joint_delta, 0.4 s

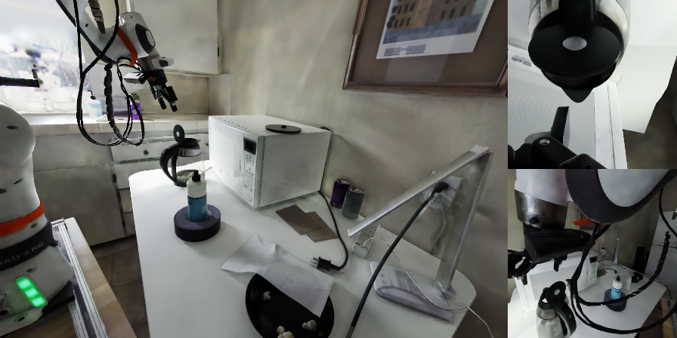R joints 16 5 25 -114 -21 132 49, 514 384 350, 34 2 -94, -5 100 0, 88. Camera 72 -521 460, 70 61 -37, 67 -74 6

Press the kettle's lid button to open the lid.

R499504501503499500500501
